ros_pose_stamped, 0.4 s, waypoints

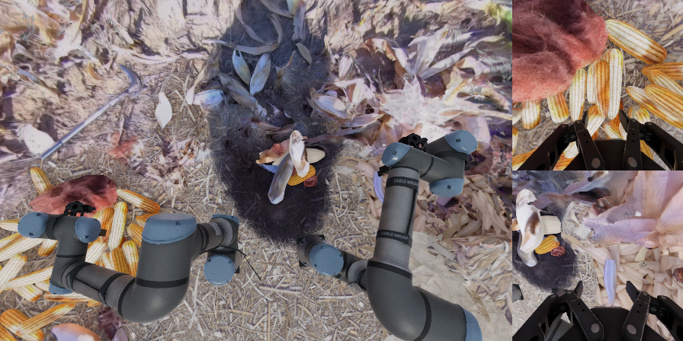R 317 -504 224, -14 13 -98, 0 -99 -14, 87. L 177 724 115, -16 2 -99, -17 -98 0, 65. Camera 214 93 1144, 17 -6 -98, -8 -100 4
right_pose: {position: {x: 0.3174, y: -0.5043, z: 0.2244}, orientation: {x: -0.995, y: -0.003, z: 0.068, w: 0.068}}
right_gripper: {position: 0.0869}
left_pose: {position: {x: 0.1765, y: 0.7240, z: 0.1151}, orientation: {x: -0.993, y: 0.087, z: 0.083, w: 0.005}}
left_gripper: {position: 0.0654}

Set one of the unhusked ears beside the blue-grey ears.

right_pose: {position: {x: 0.3174, y: -0.5043, z: 0.2243}, orientation: {x: -0.995, y: -0.003, z: 0.068, w: 0.068}}
right_gripper: {position: 0.0875}
left_pose: {position: {x: 0.1722, y: 0.7256, z: 0.1608}, orientation: {x: -0.993, y: 0.087, z: 0.083, w: 0.006}}
left_gripper: {position: 0.0740}
